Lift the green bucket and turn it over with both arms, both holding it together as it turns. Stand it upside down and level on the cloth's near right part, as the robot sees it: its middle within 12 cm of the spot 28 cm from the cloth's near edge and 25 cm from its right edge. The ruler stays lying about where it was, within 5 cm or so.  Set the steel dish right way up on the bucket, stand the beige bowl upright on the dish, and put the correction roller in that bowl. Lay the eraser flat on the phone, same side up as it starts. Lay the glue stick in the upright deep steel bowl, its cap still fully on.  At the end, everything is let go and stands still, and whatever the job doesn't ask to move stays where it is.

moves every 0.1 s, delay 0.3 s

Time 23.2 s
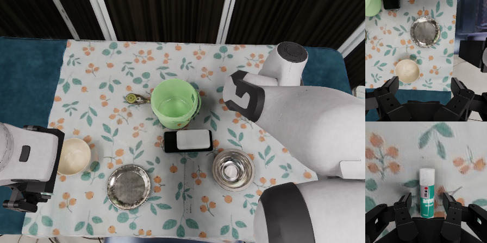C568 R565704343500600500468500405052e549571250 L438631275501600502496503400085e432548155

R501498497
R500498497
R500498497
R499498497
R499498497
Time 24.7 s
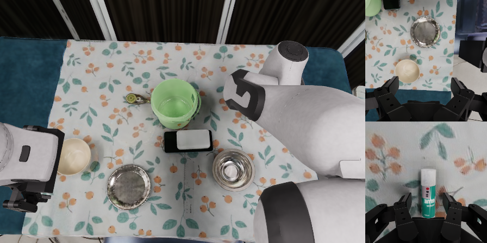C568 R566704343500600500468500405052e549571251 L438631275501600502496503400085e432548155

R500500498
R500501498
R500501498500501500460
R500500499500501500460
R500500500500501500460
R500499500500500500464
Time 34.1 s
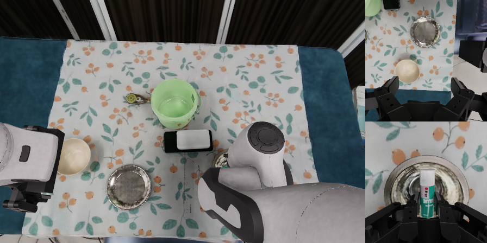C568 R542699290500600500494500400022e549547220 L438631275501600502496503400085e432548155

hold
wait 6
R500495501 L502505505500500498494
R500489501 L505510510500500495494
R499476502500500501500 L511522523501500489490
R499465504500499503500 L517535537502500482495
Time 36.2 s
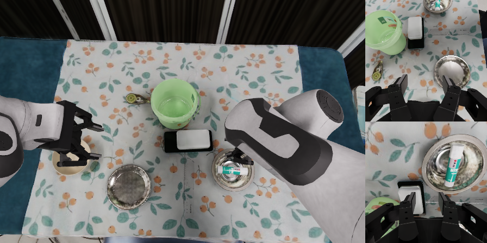C568 R537682305460592503499502400038e555546218 L453656300552585508500510400057e429540195

R487527562502495528500 L517559567501502478489
R487527562502495529500 L516559566502502477494
R487525559502496528500 L515558564502501477493
R488525557502496528500 L516556562502501477500
R491524547502497522500 L513546551502501482500
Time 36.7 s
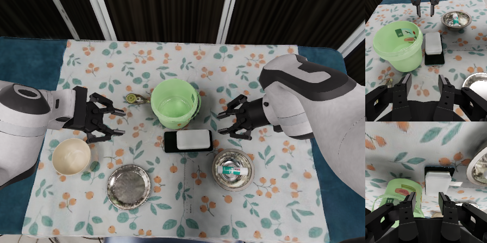C568 R532684324429570502504507400038e559558238 L462673320575566509503511401042e437549230

R493523537501497517500 L510536542502501486500
R495520524500498510500 L505522530502500491500
R496515514499499505500 L502510520503500495500
R496511508 L500502514503500497500
R497509505 L499499510502499498500
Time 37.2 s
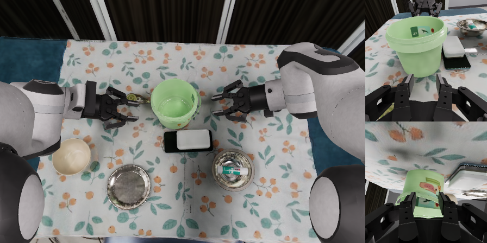C568 R529688340411546502505512401038e567575254 L467690335588547509504510401038e437569255

R498509503 L499500508
R499510502 L498501507
R500510502 L498501505
R500510502 L499502504
R501507502 L500503503
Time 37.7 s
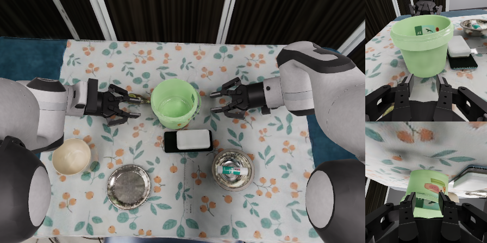C568 R528689342410544501505514401038e568578256 L468691339589545509505511401038e436573258

R501503501 L501504502
L501504501
R500497500 L501502500
R500497499
R500497498
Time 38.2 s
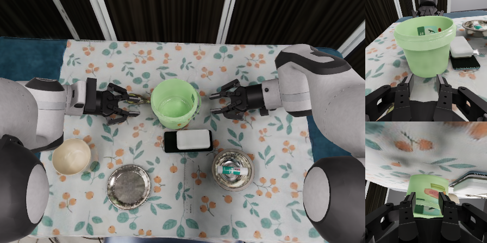C568 R528692343410543501505512401038e569581257 L468691340589543510506512401038e436573258

R500498497
R500499497
R500499497
R500499497
R500499497
R500499497
R500499497
R500499497
R500499497
R500500497
R500500497
R500501497
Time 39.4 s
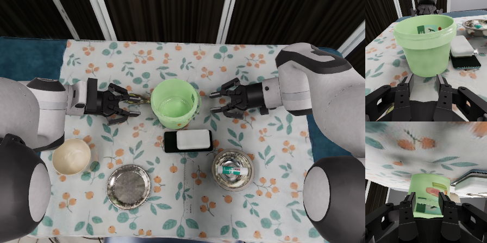C568 R528691344410543501504512401038e569581257 L468692340590543510505512401038e436574259

R500501497
R500501498
hold
hold
hold
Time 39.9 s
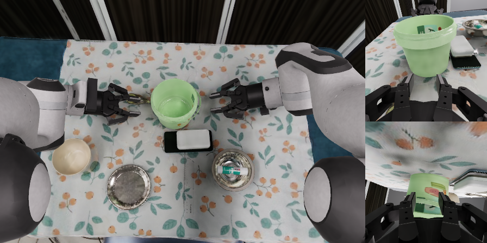C568 R528691343410543501505511401038e569581257 L468692340590543510505512401038e436574259

hold
hold
hold
hold
hold
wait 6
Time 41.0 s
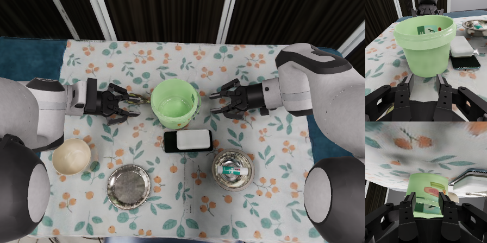C568 R528691343410544501505511401038e569581257 L468692340590543510505512401038e436574259

R494506500 L506506501
R487511500 L512512502
R477514500 L521515503
R472516500 L527517505
R471515502 L527519506
R479512503 L520519507
R482508505501502503500 L515517507
R485505507501503504500 L512515508
R486504508501503504500 L511513508
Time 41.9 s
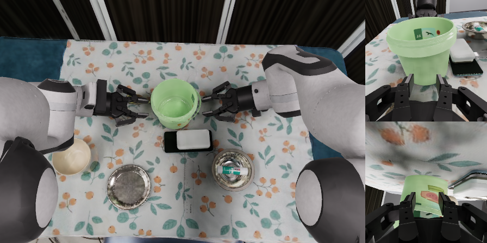C568 R521694341411546498507511401038e566581258 L475693339590543509505511401038e438574259

R487503508501504504500 L510512508
R487503508501504504500 L510512508
R486502507501504504500 L511511508
R485502507501504504500 L511511508
R486501507501504504500 L511511507
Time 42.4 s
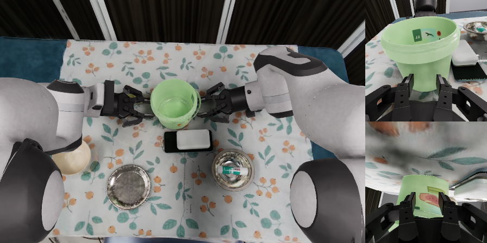C568 R517695340412547497509511401038e564581258 L480693339590543509505511401038e440574259

R485500506500503505500 L512510507
R485499506500503505500 L512510507
R485499506500503505500 L511510506
R485499506500503505500 L511510506
R485499506500503505500 L511510506
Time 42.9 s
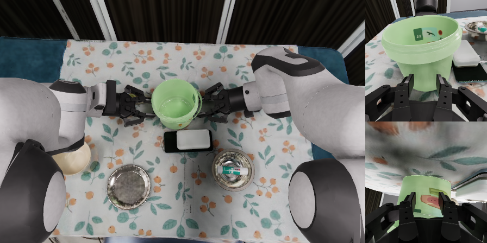C568 R516696341412547498508511401038e564581258 L481694339590544510505512401038e441574259

R485499506500503505500 L511510506
R486500504500502504500 L510509505
R487500503500501504500 L509508505
R487500502500501504500 L509508505
R487500502500501504500 L509508505
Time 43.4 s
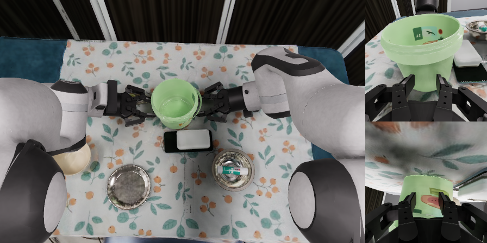C568 R516696342412547500506511401038e564581258 L481694340589544510505512401038e441574259

R487500502500501504500 L509508505
R487490505497501508500 L509498508498501495500
R487479507494500512500 L510487510495501491500
R487464507486501513500 L510472510487501489500
R487451508479501514500 L509460510480501488500
R487447507475501512500 L510455509476502488500
R488446504473500511500 L510453505474503489500
R492452500472499509500 L512456501473503490500
R495458497472498508500 L515461498473503491500
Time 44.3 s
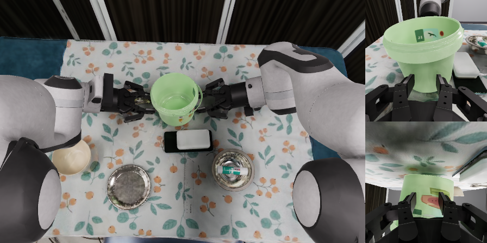C568 R515688343408539497502499400038e565581258 L481687342593537508508499400038e439574259

R500463495472498508500 L519464496473503491500
R504466494472499508500 L523467494473502491500
R509473493472500508500 L526474493472502491500
R512481493472500507500 L529480493472501491500
R516486493472500507500 L532485493472500492500
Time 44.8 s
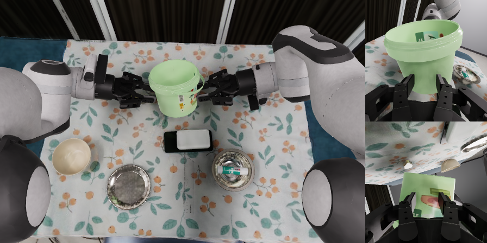C568 R516672344404528490500466406038e568580257 L483673343596527499508466406038e436573258

R518490493472501507500 L534487494473499491500
R521492493472501507500 L536488495473498491500
R523493493472502507500 L538489495473496491500
R524495493472502507500 L540493494472496491500
R525497494472503507500 L541496493472495492500
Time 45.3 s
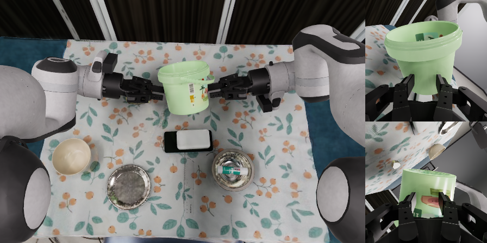C568 R524666341402517488499436423038e573580256 L491667340598518493505437423038e437573258

R527498494472504507500 L543498492472495493500
R528499494472505507500 L545500491472495494500
R529499494472506506500 L547501491472495495500
R529499493472506506500 L547501490472495495500
R528498493472507506500 L547500490472494496500
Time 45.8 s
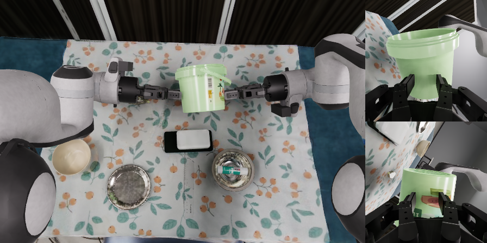C568 R536664337401509489498414449038e579582256 L503664337600507495503414449038e439573258

R527497492472508506500 L547499490472494497500
R527496493472508506500 L546498489472494498500
R527495493473508506500 L546496488472494499500
R526493493473509505500 L544494487473495499500
R526492494473509504500 L543493486473495500500
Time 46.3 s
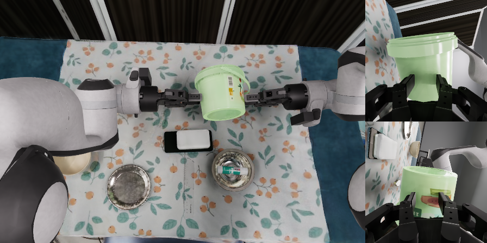C568 R549666334400505495496402482038e585583254 L517666335600500502501402481038e443573258

R524491494473509503500 L542492485473495500500
R522490493473509502500 L540491486472495500500
R520489493473509502500 L537491487472495501500
R519488494473509501500 L535492488472495502500
R516491495473509501500 L532496489473495502500
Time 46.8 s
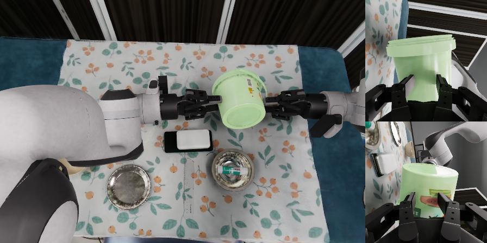C568 R563667330400505504496401516038e589582252 L531666332600501510500401516038e447571255

R513494496473509500500 L530499489473495502500
R510497497473509499500 L527502490473495503500
R507499497473508499500 L525504490473495503500
R502503497473507498500 L521508492473496504500
R498506497473506498500 L518511492473496504500
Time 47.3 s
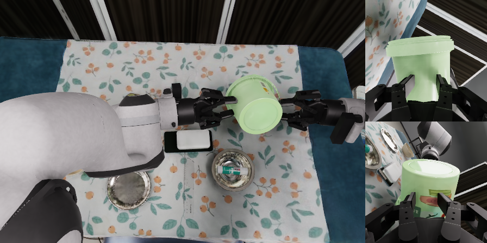C568 R572667328401509510496411546038e591578249 L540666329599507515499411545038e451567252

R492510497473505497500 L514514494473496504500
R488512497473504496500 L512515496473497504500
R486515496472504496500 L511516497473497504500
R486516496472503495500 L511518497473499505500
R486517494472502495500 L512520498473500505500
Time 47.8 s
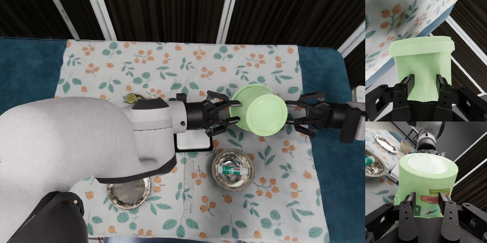C568 R577671328403519517500434575038e590576248 L545671328597519518499434575038e453566250

R487515494474501496500 L513520499476501505500
R488511495480500497500 L514518500481502504500
R489509495482499498500 L515518501484502503500
R490509496483499498500 L516518502485503503500
R490509496484499498500 L516518503485503503500
